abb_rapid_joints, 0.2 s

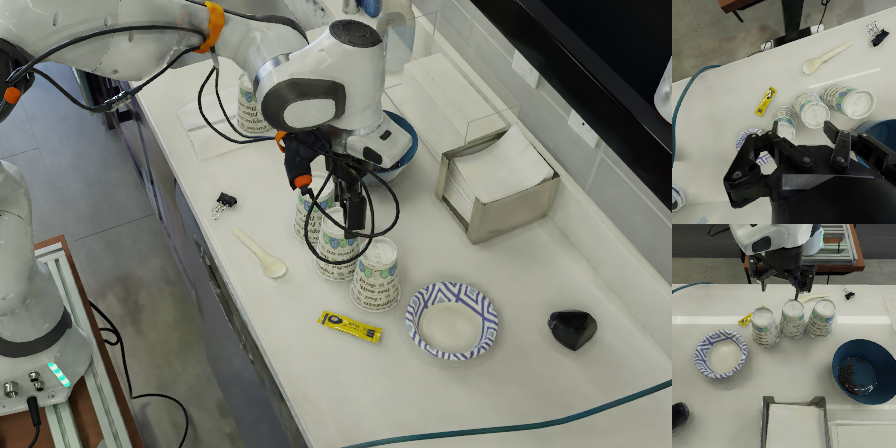R joints -11 -3 0 -125 -5 121 7, 503 -116 164, -5 -6 -100, 26 96 -8, 77. Camera 112 -854 1158, 29 57 -77, 90 -44 2
MoveAbsJ [-11.2,-3.0,-0.1,-125.1,-4.8,120.8,7.4], vmax, fine, tool0;
g_MoveTo 76.9;

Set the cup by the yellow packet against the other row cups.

MoveAbsJ [-12.5,1.4,-1.5,-120.0,-1.9,121.4,4.1], vmax, fine, tool0;
